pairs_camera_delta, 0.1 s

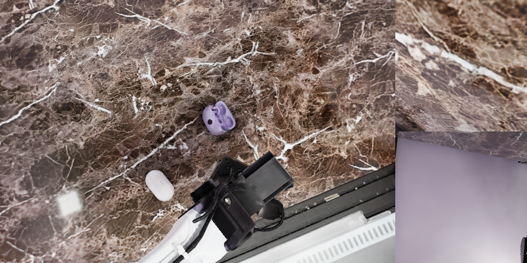R 175 -259 600, -88 42 23, 43 90 2, 22. L 54 88 701, 5 -14 99, -47 87 14, 27. Camera 753, 0 -19 -98

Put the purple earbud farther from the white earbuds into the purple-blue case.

R: position x=-3 y=+0 z=-4 rotation rx=+0.3 ry=-0.7 rz=-0.6 grip=+1 | L: position x=+13 y=-53 z=-32 rotation rx=+12.5 ry=+5.3 rz=-4.7 grip=-5
